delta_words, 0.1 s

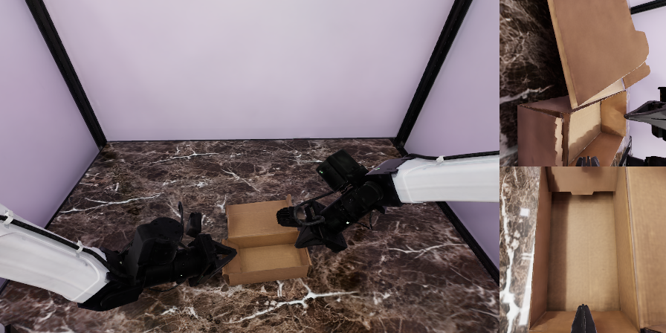R 108 514 329, -60 80 -6, -8 2 100, 0. L -49 522 311, 77 45 45, 49 -87 5, 0. Camera 580, -1 65 76, 100 1 0

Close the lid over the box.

R right 0 tipaway 0 open 1 L right 1 up 9 away 1 tipnear 1 tipleft 5
